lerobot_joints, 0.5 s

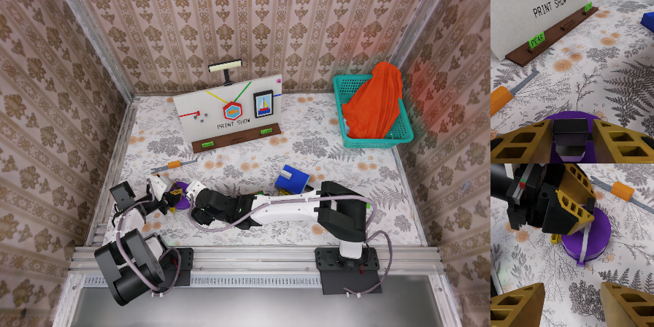R joints 75 107 70 -4 13 15, 150 181 121, 38 66 -64, 84 -53 -5, 43. L joints 29 59 12 -10 61 54, 228 272 82, 68 -61 -41, -67 -74 0, 29. Camera -165 4 949, 49 2 -87, 0 -100 -3
{"right_j1.pos": 75.4, "right_j2.pos": 107.1, "right_j3.pos": 70.0, "right_j4.pos": -3.9, "right_j5.pos": 12.7, "right_j6.pos": 14.8, "right_grip.pos": 46, "left_j1.pos": 28.6, "left_j2.pos": 58.7, "left_j3.pos": 12.1, "left_j4.pos": -10.2, "left_j5.pos": 60.7, "left_j6.pos": 54.1, "left_grip.pos": 31}

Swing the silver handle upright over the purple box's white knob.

{"right_j1.pos": 75.4, "right_j2.pos": 107.1, "right_j3.pos": 70.0, "right_j4.pos": -3.9, "right_j5.pos": 12.7, "right_j6.pos": 14.8, "right_grip.pos": 48, "left_j1.pos": 34.5, "left_j2.pos": 58.5, "left_j3.pos": 15.4, "left_j4.pos": -22.4, "left_j5.pos": 63.4, "left_j6.pos": 64.0, "left_grip.pos": 48}
